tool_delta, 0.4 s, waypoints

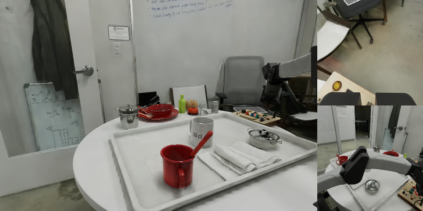R 555 253 838, 36 68 63, 80 12 -58, 0. Camera 316, -1 25 97, 100 3 0

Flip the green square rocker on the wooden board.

R495500502501499499500
